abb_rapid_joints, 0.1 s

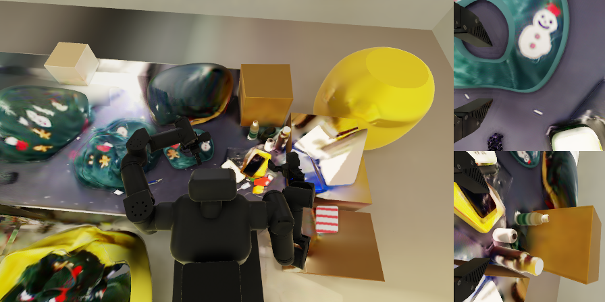R joints 28 -11 -36 -155 -6 67 42, 374 -353 192, 79 19 -59, 25 -97 2, 108. L joints -84 27 -101 -84 64 72 -18, 454 119 23, 0 0 -100, -92 -40 0, 90. Camera -160 -32 1308, 46 -3 -89, -3 -100 2
T_ROB_R: MoveAbsJ [28.4,-10.9,-35.5,-154.8,-6.0,67.4,41.7], vmax, fine, tool0;
T_ROB_R: g_MoveTo 107.8;
T_ROB_L: MoveAbsJ [-84.1,26.7,-101.4,-84.1,63.6,72.2,-18.3], vmax, fine, tool0;
T_ROB_L: g_MoveTo 90.4;

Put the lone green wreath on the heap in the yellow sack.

T_ROB_L: MoveAbsJ [-83.5,26.6,-102.2,-83.6,62.7,70.9,-18.6], vmax, fine, tool0;
T_ROB_L: g_MoveTo 90.2;
